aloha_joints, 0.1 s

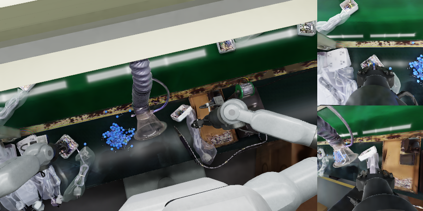R joints -6 10 -58 124 132 -35 39, 292 -193 122, 6 34 -94, 8 -94 -33, 31. L joints 127 29 -35 -97 -119 10 -11, 365 448 41, 26 0 -97, 0 -100 0, 10. Camera 171 12 1235, 22 -5 -97, -24 -97 0
[2.218, 0.506, -0.618, -1.700, -2.083, 0.178, -0.197, 0.11, -0.096, 0.183, -1.011, 2.163, 2.307, -0.611, 0.680, 0.34]

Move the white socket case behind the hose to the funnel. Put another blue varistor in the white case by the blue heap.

[2.271, 0.518, -0.644, -1.676, -2.087, 0.158, -0.189, 0.00, -0.141, 0.082, -1.069, 2.316, 2.199, -0.580, 0.658, 0.00]
